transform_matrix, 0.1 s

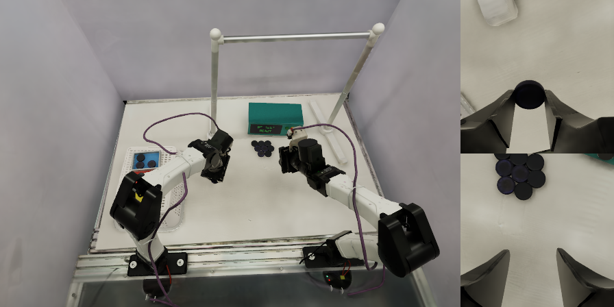R 340 -179 114, 77 24 -59, 30 -96 0, 50. L 289 99 84, 29 -9 -95, -33 -94 -1, 28. Camera -112 48 926, 52 -1 -86, -4 -100 -1
right matrix: 0.563 0.296 0.772 0.340 0.178 -0.955 0.236 -0.179 0.807 0.004 -0.591 0.114; gripper: 0.050
left matrix: 0.901 -0.327 0.285 0.289 -0.314 -0.945 -0.092 0.099 0.299 -0.007 -0.954 0.084; gripper: 0.028

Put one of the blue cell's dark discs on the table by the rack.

left matrix: 0.875 -0.350 0.335 0.287 -0.325 -0.937 -0.129 0.052 0.359 0.003 -0.934 0.051; gripper: 0.018
